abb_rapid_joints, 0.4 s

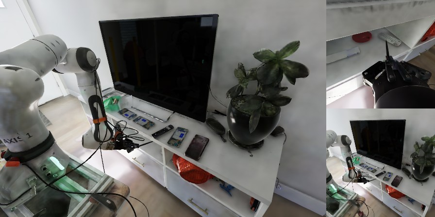R joints 23 78 -4 -115 -130 117 16, 428 -25 -130, 67 -51 -54, -61 -79 0, 10. Camera -95 -589 631, 72 44 -54, 48 -87 -8
MoveAbsJ [23.2,77.8,-4.2,-115.0,-129.7,117.3,16.4], vmax, fine, tool0;
g_MoveTo 10.1;

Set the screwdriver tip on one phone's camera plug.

MoveAbsJ [22.5,74.6,-1.9,-116.5,-121.0,118.7,14.1], vmax, fine, tool0;
g_MoveTo 0.2;
